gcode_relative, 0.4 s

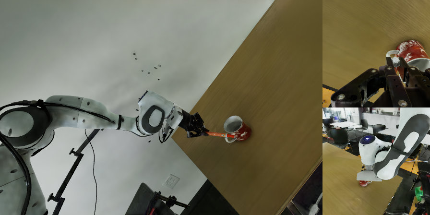R 559 20 167, 4 -22 -97, 98 22 -1, 16. Camera 355 -511 710, 28 86 -44, 46 -52 -72

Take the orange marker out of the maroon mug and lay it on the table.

G91 G1 X-25.6 Y-9.1 Z-42.2 A-8.7 B-1.9 C0.4 S0.0
